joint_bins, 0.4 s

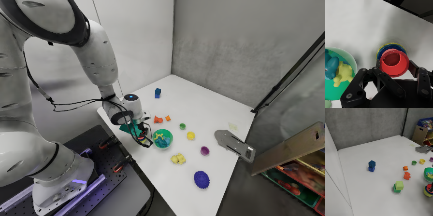R joints 4 27 0 -155 12 181 -28, 371 7 80, 0 0 -100, -35 94 0, 68. Camera 185 -383 734, 53 49 -69, 69 -72 2

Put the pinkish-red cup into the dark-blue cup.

125 135 131 129 128 134 128 83
